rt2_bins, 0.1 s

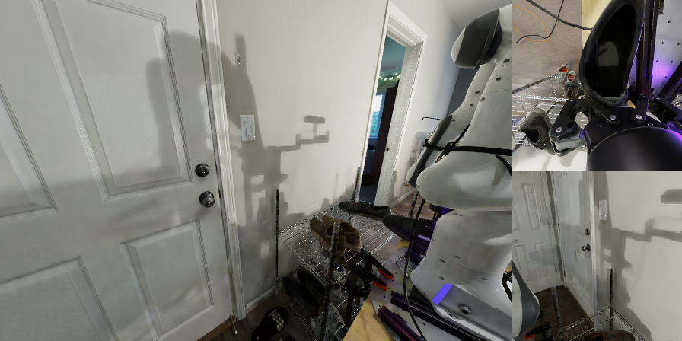R 48 -292 64, -1 2 -100, -4 100 2, 84. Camera 55 600 525, 79 -54 -27, -57 -82 -4

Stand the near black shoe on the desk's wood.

0 128 128 128 128 128 128 0
